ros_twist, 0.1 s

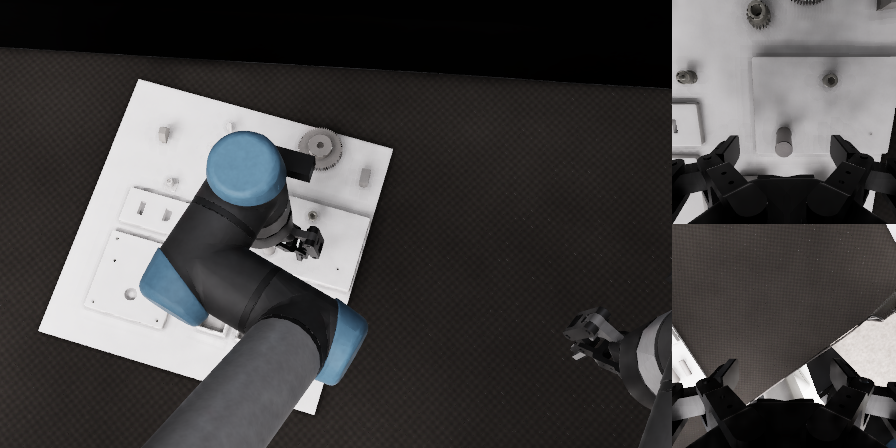R 328 -247 311, -1 -1 -100, -64 -77 1, 85. L 521 119 52, 0 0 -100, -25 -97 0, 85. Camera 239 20 1111, 28 1 -96, 4 -100 0

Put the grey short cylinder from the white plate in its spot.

right_twist: {linear: {x: 0.000, y: 0.000, z: 0.000}, angular: {x: 0.00, y: 0.00, z: 0.00}}
right_gripper: {position: 0.085}
left_twist: {linear: {x: -0.001, y: 0.000, z: 0.006}, angular: {x: 0.00, y: 0.00, z: 0.00}}
left_gripper: {position: 0.085}
